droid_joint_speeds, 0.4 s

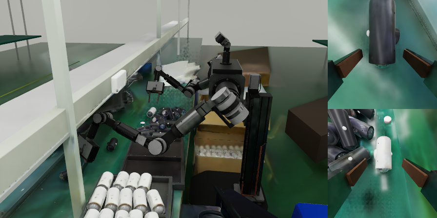R joints 144 -57 -96 -71 71 118 -69, 529 -439 103, 5 59 -81, 100 -9 0, 65. L joints -136 -86 111 -64 1 90 -71, 763 522 40, 37 23 -90, 79 -59 18, 74. Camera 125 1768 854, 13 -93 -34, -99 -14 0

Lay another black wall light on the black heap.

[0.00, 0.00, 0.00, 0.00, 0.00, 0.00, 0.00, 0.13, 0.00, 0.00, 0.00, 0.05, -0.01, -0.04, 0.00, 0.59]
